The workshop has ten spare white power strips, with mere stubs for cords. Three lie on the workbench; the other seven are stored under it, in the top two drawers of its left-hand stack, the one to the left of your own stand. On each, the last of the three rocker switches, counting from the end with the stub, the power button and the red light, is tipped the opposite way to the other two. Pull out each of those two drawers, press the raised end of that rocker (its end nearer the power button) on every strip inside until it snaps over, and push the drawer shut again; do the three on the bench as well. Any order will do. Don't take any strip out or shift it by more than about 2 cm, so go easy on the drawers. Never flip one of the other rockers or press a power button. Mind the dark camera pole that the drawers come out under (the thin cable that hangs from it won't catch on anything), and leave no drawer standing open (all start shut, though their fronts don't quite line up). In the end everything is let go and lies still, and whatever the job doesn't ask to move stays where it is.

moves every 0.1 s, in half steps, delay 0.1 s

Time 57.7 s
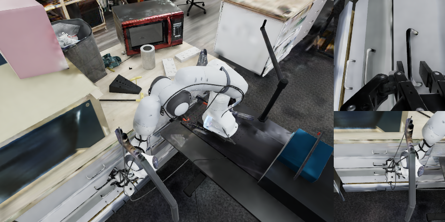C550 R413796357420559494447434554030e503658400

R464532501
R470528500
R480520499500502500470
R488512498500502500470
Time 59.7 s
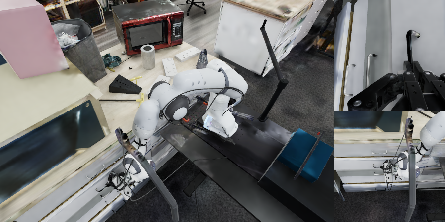C550 R413800352419558494449434555009e504663398

R640502358494490503491
R640502358492490503491
R633502365491490505491
R619502379489490505491
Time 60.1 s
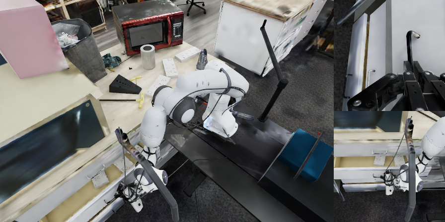C550 R430800334418557491448434554009e509662390

R605502395488492502491
R579502422490494503491
R558502445490496503491
R532502472492500503491
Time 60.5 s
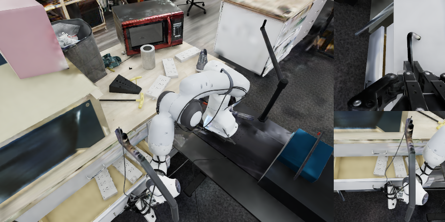C550 R444800319419557484445436554009e513661384

R513502494495502503491
R501502506495502505491
R497502510497504506491
R497502510497504506491
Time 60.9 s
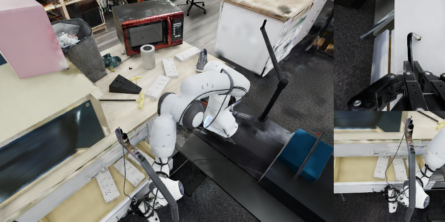C550 R446800317419557483444437554009e514661383

R497502510497504506491
R497502510497502504491
R497502510
R497502510
R497502510
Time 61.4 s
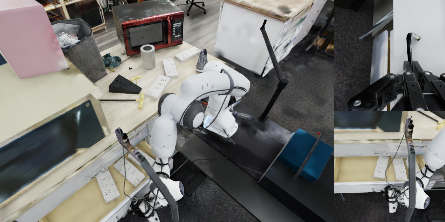C550 R446800317418555483446437556009e514662383

R497502510
R497502510
R499502508
R499502506
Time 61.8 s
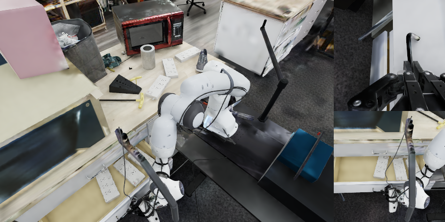C550 R445800318418555483446437556009e514662383

R501502504
R504502503
R504502503
R504502503
R504502503
R504502503
R504502503
R504502503
R504502503
R504502503502500500521
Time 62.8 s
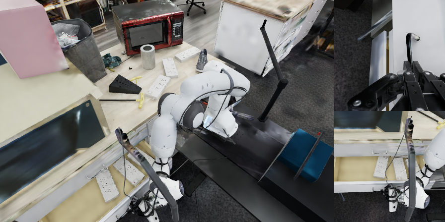C550 R445800318418554483447437556009e514662383

R504502503502500500521
R504502503500500500521
R503496490498500500512
R498486484
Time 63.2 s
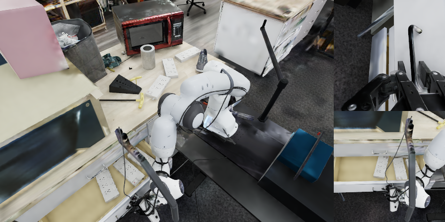C550 R446802320418555484446436555031e514662383

R494484483
R494484483
R496486485
R499490490
